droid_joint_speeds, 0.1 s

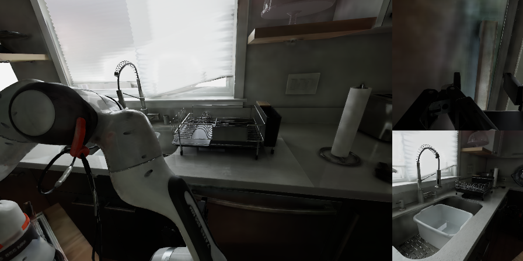R joints -39 55 -24 -114 107 74 -76, 468 -338 -94, 91 42 -1, -1 5 100, 58. Camera 103 -605 417, 72 57 -40, 60 -80 -5

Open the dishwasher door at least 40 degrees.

[0.01, -0.05, 0.10, -0.02, 0.04, 0.12, 0.02, 0.34]
